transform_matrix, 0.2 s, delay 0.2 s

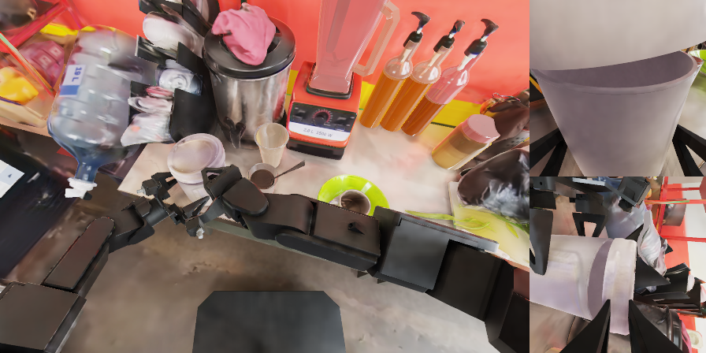R 476 143 157, 67 67 -32, 22 23 95, 17. L 504 205 51, 66 -74 -8, -75 -67 0, 99. Base. Camera 218 25 594, 50 -1 -86, 0 -100 1
right matrix: -0.712 0.223 0.666 0.476 0.702 0.228 0.675 0.143 -0.001 0.948 -0.319 0.157; gripper: 0.017
left matrix: 0.053 -0.745 0.665 0.504 -0.062 -0.667 -0.743 0.205 0.997 -0.002 -0.082 0.051; gripper: 0.099
base: 0.000 0.000 0.000

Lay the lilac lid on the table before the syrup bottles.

right matrix: -0.698 0.204 0.686 0.483 0.716 0.202 0.668 0.139 -0.003 0.958 -0.287 0.201; gripper: 0.000
left matrix: 0.053 -0.749 0.660 0.503 -0.064 -0.662 -0.747 0.203 0.997 -0.003 -0.083 0.051; gripper: 0.085
